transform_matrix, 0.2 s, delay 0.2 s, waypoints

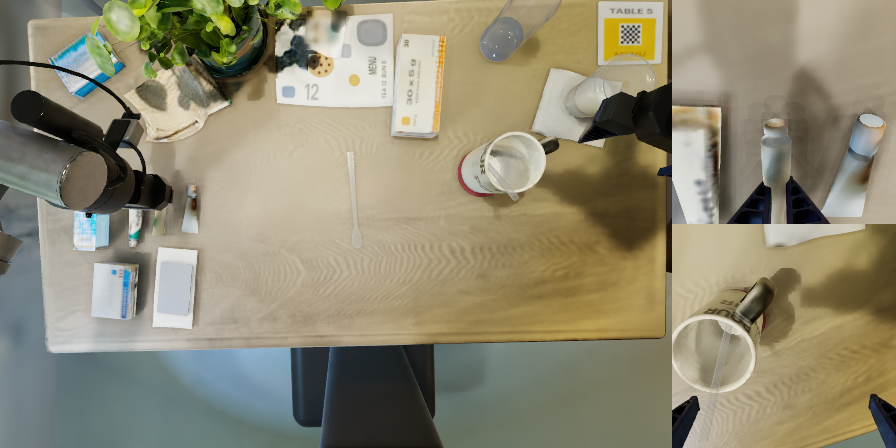R 388 -313 245, 0 0 -100, -40 -91 0, 103. L 354 360 29, -8 0 -100, -8 -100 0, 10. Camera 333 25 699, -5 2 -100, -3 -100 -2
right matrix: 0.915 -0.404 -0.003 0.388 -0.404 -0.915 0.000 -0.313 -0.002 0.001 -1.000 0.245; gripper: 0.103
left matrix: 0.993 -0.082 -0.083 0.354 -0.082 -0.997 0.003 0.360 -0.083 0.004 -0.997 0.029; gripper: 0.010

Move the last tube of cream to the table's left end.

right matrix: 0.914 -0.406 -0.002 0.388 -0.406 -0.914 -0.001 -0.313 -0.002 0.002 -1.000 0.245
left matrix: 0.993 -0.084 -0.086 0.352 -0.084 -0.996 0.006 0.361 -0.086 0.001 -0.996 0.019; gripper: 0.006
